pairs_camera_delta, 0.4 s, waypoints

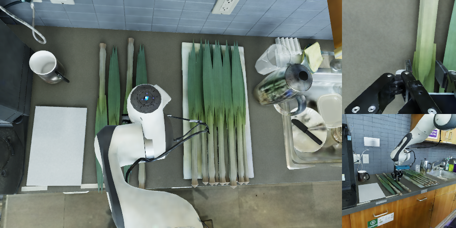R -104 28 852, -14 18 97, -99 0 -14, 38. Camera 998, 14 -18 -97

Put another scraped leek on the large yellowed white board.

position x=+0 y=+0 z=+0 rotation rx=+0.0 ry=-0.1 rz=-0.3 grip=-38
